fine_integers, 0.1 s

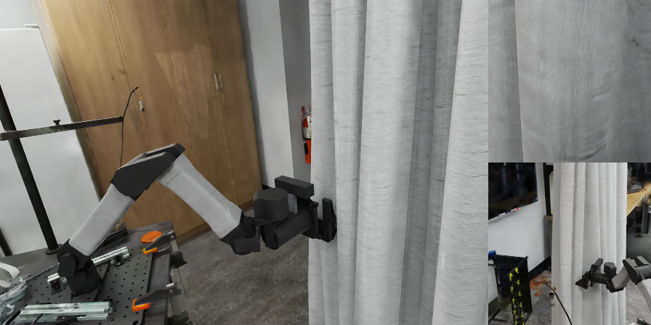R 614 -70 89, 90 43 -2, 43 -90 0, 65. Camera 333 -625 470, 16 94 -32, 97 -21 -15
61449,-6994,8949,-19964,-4587,-19540,6511

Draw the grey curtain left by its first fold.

59722,-3681,8947,-19766,-4463,-19326,2628
